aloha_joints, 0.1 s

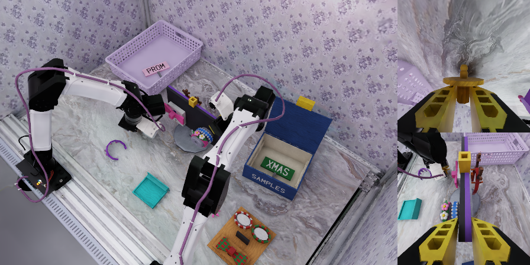R joints 12 130 127 -76 -45 -74, 441 -90 177, -1 72 -69, 100 0 -1, 18. L joints -32 111 73 -57 -26 42, 317 205 36, 16 42 -89, -93 -23 -27, 18. Camera -68 -481 1057, 42 38 -82, 67 -74 -1
[-0.553, 1.929, 1.269, -0.990, -0.451, 0.734, 0.19, 0.211, 2.266, 2.222, -1.323, -0.791, -1.294, 0.20]

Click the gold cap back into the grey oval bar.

[-0.556, 1.911, 1.291, -1.039, -0.457, 0.730, 0.00, 0.211, 2.266, 2.222, -1.323, -0.791, -1.294, 0.19]
